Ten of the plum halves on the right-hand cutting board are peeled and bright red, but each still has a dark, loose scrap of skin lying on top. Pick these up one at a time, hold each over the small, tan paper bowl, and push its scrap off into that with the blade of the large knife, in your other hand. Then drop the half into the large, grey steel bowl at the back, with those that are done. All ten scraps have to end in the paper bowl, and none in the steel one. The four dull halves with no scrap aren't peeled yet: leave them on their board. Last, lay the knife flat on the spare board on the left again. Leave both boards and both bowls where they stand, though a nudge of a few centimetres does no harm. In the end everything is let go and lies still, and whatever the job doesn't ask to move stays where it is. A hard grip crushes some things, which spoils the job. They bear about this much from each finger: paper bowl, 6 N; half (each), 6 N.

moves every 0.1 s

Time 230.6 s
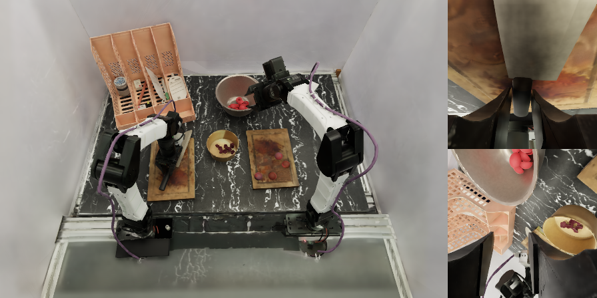C561 R525693410476582552534557425041 L444735354495599490598503478022

L497503474487499501490
L497502474487499501490
L497502475487499501490
L497499479489499501490
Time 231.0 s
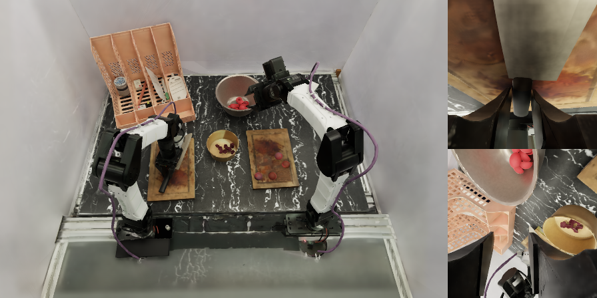C561 R525693410476582552534557425041 L444736351495599486598502478022

L497498483492499501490
L497497485493499502490
L497497488494499502490
L497498491496500501490
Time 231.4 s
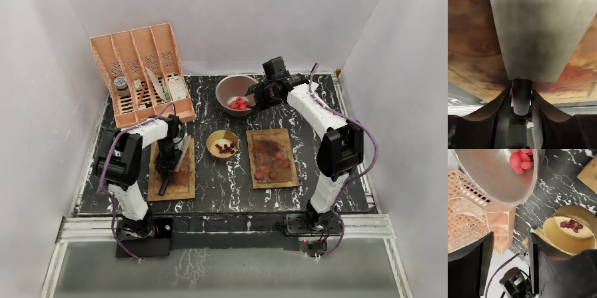C561 R525693410476582552534557425041 L444736348494598480598501479022

L498499495
hold
hold
L500500502
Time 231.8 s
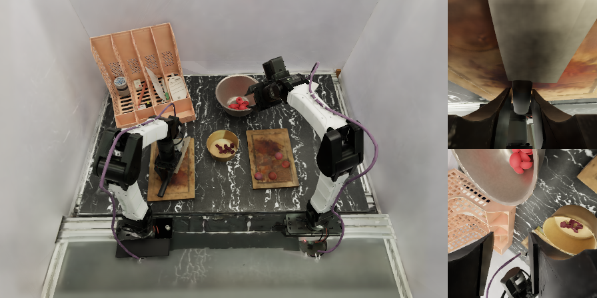C561 R525693410476582552534557425041 L444736347494597478598501479022

L500500503
L500500503
L500500503
L500500503
L500500503
L500500502
L500500502
L501500502
L501500502
L500500502
L500500502501500500529
L501500502501500500529
L501500502501500500527
L500500502
